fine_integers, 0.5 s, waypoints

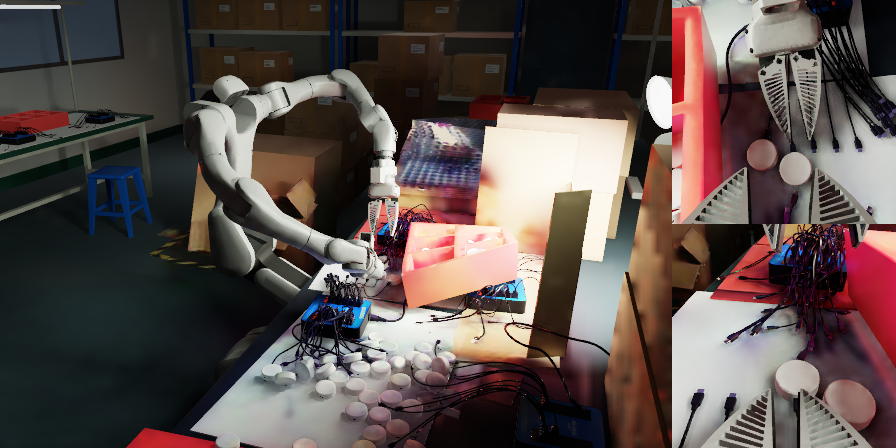R 471 19 35, -9 84 -54, 99 13 4, 20. L 479 98 153, 12 -43 -89, -99 0 -14, 52. Camera 952 -1672 845, -32 88 -34, 94 34 0
47055,1892,3535,-14807,-17209,-8502,1989,47888,9801,15276,19888,-20543,6020,5219

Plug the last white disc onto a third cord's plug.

44864,1185,3201,-16049,-16682,-8396,1998,60156,9089,18116,24743,-20302,5053,5290
